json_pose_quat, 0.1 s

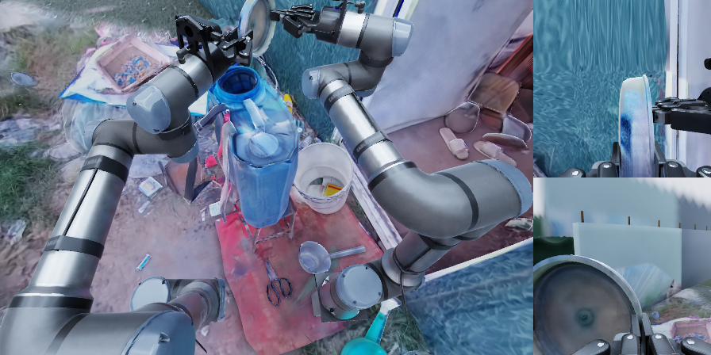R 578 -76 1185, 39 92 0, 92 -39 0, 6. L 490 6 1183, 83 -55 0, -55 -83 -2, 29. Camera -106 -9 1487, 54 -4 -84, -6 -100 2
{"right": {"position": [0.578, -0.076, 1.185], "rotation": [0.393, -0.589, -0.390, -0.588], "gripper": 0.006}, "left": {"position": [0.490, 0.006, 1.183], "rotation": [0.198, 0.674, -0.211, 0.680], "gripper": 0.029}}

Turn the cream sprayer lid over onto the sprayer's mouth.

{"right": {"position": [0.580, -0.077, 1.184], "rotation": [0.391, -0.591, -0.392, -0.587], "gripper": 0.034}, "left": {"gripper": 0.000}}
